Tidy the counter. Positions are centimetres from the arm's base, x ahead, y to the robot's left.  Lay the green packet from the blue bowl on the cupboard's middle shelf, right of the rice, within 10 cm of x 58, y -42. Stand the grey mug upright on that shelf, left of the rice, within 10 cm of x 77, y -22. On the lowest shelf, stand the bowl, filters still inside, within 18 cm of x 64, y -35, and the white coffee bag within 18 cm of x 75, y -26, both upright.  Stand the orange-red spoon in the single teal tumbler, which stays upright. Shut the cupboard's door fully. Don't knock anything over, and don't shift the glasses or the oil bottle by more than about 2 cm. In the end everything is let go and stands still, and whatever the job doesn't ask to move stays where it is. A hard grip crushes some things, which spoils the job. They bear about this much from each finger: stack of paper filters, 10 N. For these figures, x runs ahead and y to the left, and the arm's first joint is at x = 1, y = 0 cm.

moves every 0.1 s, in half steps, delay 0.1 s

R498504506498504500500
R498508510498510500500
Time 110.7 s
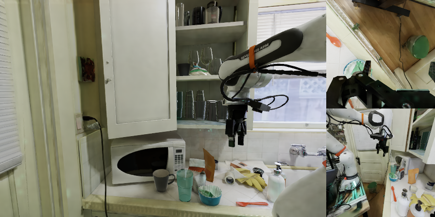C506 R573558402493598482430482431088e601481297

R493520526494524498500
R488530540490538496500
R483546559484554495500
R481554575480566495500
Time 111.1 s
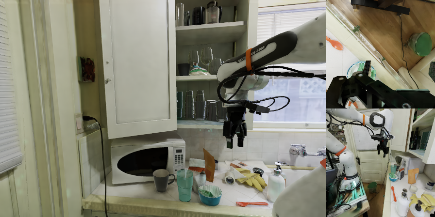C506 R572562404492598480420482442088e598479302

R480560589478574493500
R480562599476580493500
R478562601476582491500
R478562603474582491500
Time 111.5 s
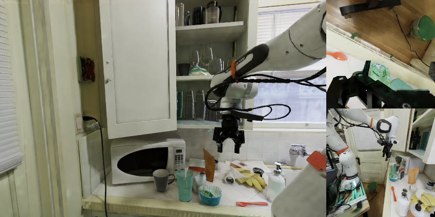C506 R568573416486595474403481482088e590476319

R480562603476582491500
R480562603476582491500
R480564603476582491500
R478564601476582491500
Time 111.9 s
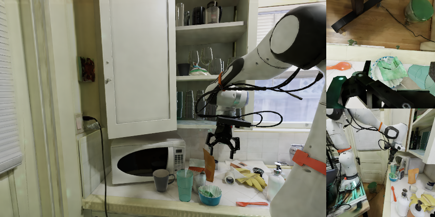C506 R565581426479593471403484519088e583476334

R474574593478576493500
R470582585478572493500
R465598567482562493500
R460610550484554493500
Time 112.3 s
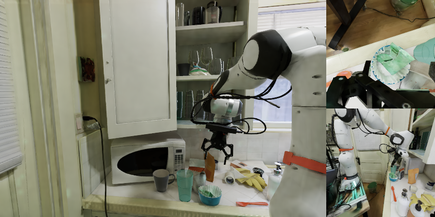C506 R561593436472591470416491553088e576480348

R457616530488540495500
R449618516490530498500
R450606502494520498500
R454596492496514500500
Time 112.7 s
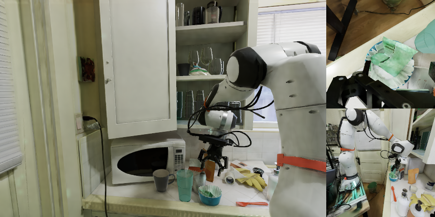C506 R555611439469590470425496566088e571484358

R464568490498510500500
R472546493500508502500
R480520497500506502500
R486506499
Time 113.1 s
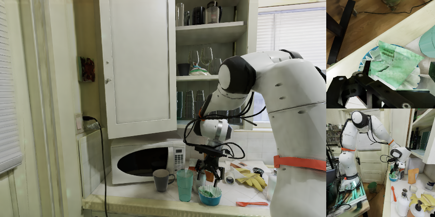C506 R552620437470590470426498568088e568487363

R488500501
R488498503
R488498503
R488498503
R490498502
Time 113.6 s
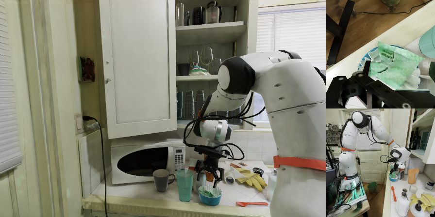C506 R551620438469590470427497568088e567487363

R494498500
hold
hold
hold
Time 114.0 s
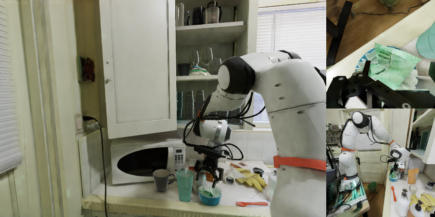C506 R550621438468590470428497569088e567487363

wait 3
R492510500502502496500
R486520501502506492500
R484528497502504494500
R484532493
R488532493
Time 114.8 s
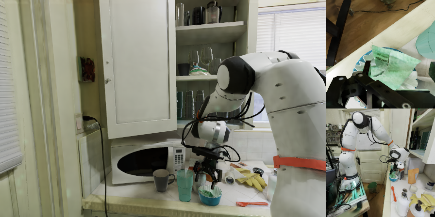C506 R548623437470591472429498571088e566488363

R494530496
R498526498
R500524498
R500520500
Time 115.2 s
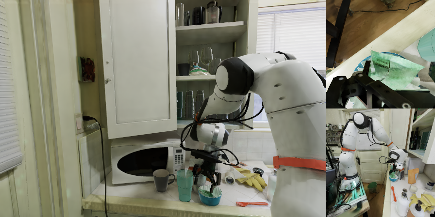C506 R547626436470591473430498571088e566488363

R502516500
R502514502
R502512502
R500510504
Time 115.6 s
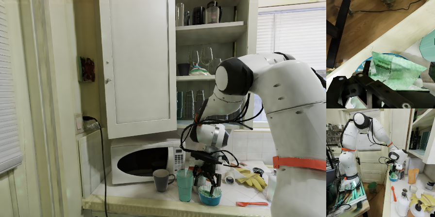C506 R547627436470591473430498572088e565488364

R500510504
R500508504
R500506504
R502504506
R502500506
